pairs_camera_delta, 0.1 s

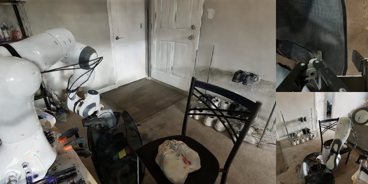R -351 277 1229, -18 80 57, -94 3 -34, 57. Camera 567, -3 -90 -44

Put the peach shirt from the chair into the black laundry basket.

position x=+9 y=-41 z=-31 rotation rx=-0.3 ry=+0.0 rz=+0.0 grip=+1
